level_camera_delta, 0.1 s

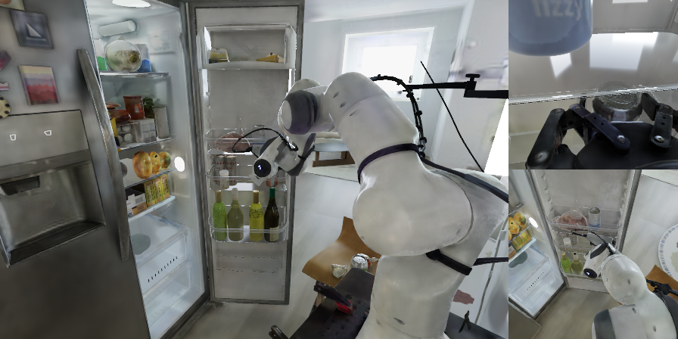R 92 389 1208, 18 28 94, 98 -1 -18, 83. Camera 1384, 0 32 95, 100 0 0

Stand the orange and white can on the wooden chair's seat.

R500502502500500500501
